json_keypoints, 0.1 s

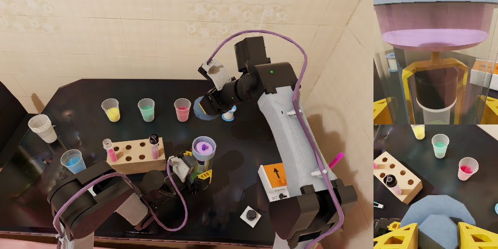R 419 -60 320, 42 57 -71, 80 -60 -1, 32. L 327 -51 128, 67 -75 1, -75 -67 0, 68. Camera -61 -31 788, 64 4 -77, 7 -100 0
{"right": {"points": [368.3, -128.6, 404.7, 398.2, -44.8, 320.1, 439.5, -76.0, 319.7]}, "left": {"points": [247.2, 38.2, 127.0, 294.4, -80.5, 127.7, 360.0, -21.9, 128.0]}}

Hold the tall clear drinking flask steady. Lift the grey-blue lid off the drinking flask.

{"right": {"points": [394.8, -145.1, 369.2, 448.8, -75.2, 287.3, 463.6, -88.6, 288.1]}, "left": {"points": [246.0, 39.0, 124.5, 307.9, -66.5, 123.0, 343.2, -35.3, 123.1]}}
